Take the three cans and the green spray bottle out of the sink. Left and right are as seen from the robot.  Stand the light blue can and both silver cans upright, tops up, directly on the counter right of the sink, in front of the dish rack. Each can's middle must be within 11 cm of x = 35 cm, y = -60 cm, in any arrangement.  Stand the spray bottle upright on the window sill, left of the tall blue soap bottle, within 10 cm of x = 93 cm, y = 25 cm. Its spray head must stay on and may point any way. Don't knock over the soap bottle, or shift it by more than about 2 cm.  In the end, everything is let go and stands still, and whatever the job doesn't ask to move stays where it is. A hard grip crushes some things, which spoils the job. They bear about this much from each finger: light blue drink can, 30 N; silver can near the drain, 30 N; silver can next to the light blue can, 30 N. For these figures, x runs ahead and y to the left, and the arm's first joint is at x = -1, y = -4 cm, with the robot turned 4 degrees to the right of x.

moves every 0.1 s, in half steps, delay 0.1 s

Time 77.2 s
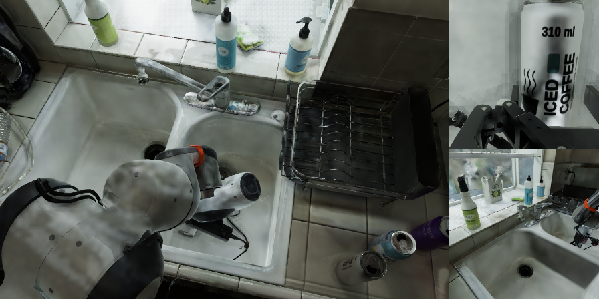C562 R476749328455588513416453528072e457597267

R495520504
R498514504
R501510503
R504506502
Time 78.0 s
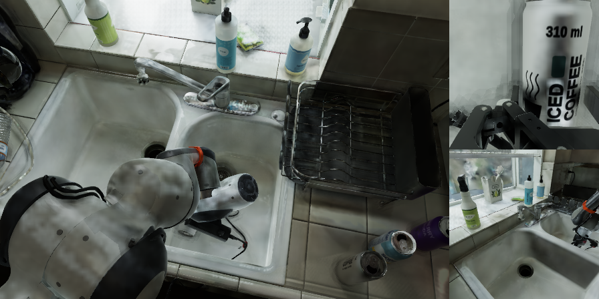C562 R475752328455588513416453528072e457599268

hold
hold
hold
hold
R500500500498500499486
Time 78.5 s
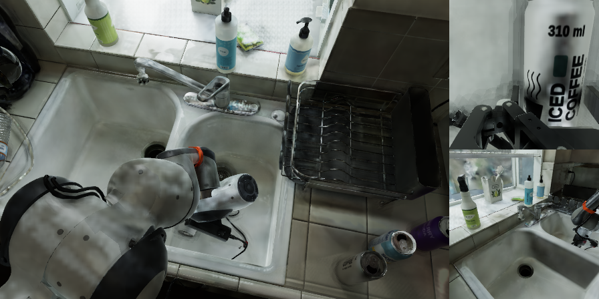C562 R475752328455588513416453527072e458599268

R500500500498500499486
R500500500498500499488
hold
hold
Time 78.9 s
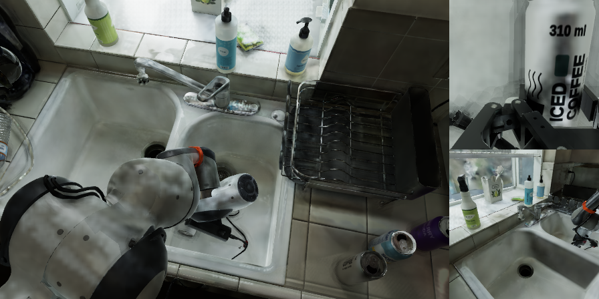C562 R475752329455589513416454527058e458599268

hold
hold
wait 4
R506484494496494495500
R509470491491490491500
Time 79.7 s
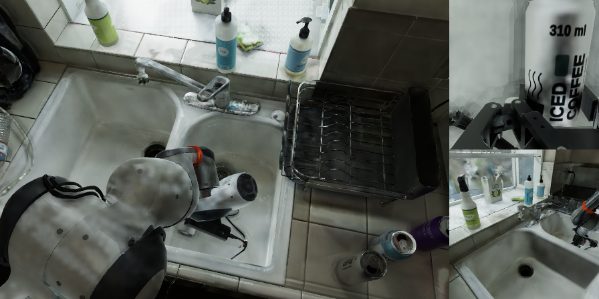C562 R475752329456589513415454527058e457599268

R525438484485480485500
R534410480482472479500
R542386473479468477500
R545376468479466477500
